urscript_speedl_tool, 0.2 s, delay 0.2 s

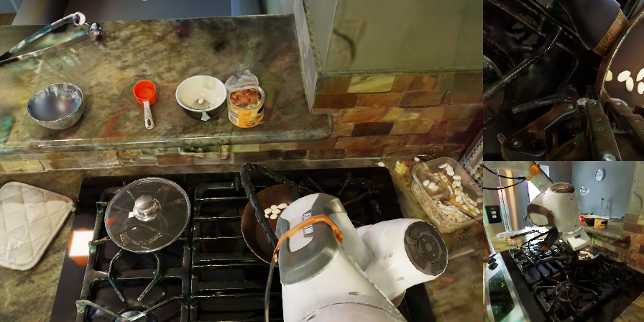R 150 784 347, -23 91 35, -52 -42 75, 6. Camera 873, 0 79 61, 100 1 0

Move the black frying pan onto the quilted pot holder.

speedl(in_tool([0.024, 0.033, -0.036, 0.00, 0.00, 0.00]), a=5)
rq_move(254)
